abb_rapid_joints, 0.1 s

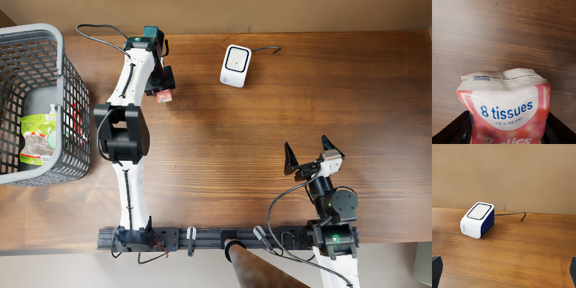R joints 5 2 1 -1 -6 1, 244 -212 192, 98 18 -4, 18 -98 -3, 104. L joints -5 139 124 -72 0 -18, 483 214 62, 6 -1 -100, 23 -97 2, 51. Camera 26 33 893, 30 0 -95, -1 -100 0
T_ROB_R: MoveAbsJ [4.8,1.9,1.1,-1.2,-6.1,1.4], vmax, fine, tool0;
T_ROB_R: g_MoveTo 103.8;
T_ROB_L: MoveAbsJ [-4.5,138.9,123.9,-72.3,-0.3,-18.5], vmax, fine, tool0;
T_ROB_L: g_MoveTo 51.2;

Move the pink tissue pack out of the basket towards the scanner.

T_ROB_L: MoveAbsJ [-5.6,142.1,121.2,-71.0,-0.5,-17.7], vmax, fine, tool0;
T_ROB_L: g_MoveTo 46.3;
